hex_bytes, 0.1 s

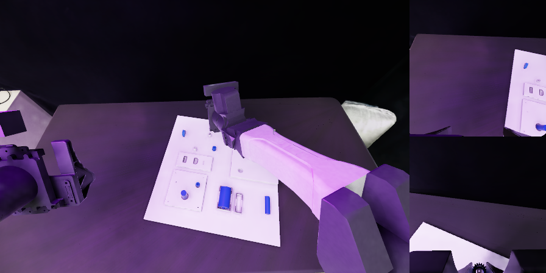R 37 497 368, -20 57 80, 97 2 23, 17. L -254 323 100, -6 68 73, 100 0 8, 74. Camera 554, 0 85 52, 100 0 0

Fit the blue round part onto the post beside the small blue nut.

7F47FE8058027F47FEFFF80080080080080080000A
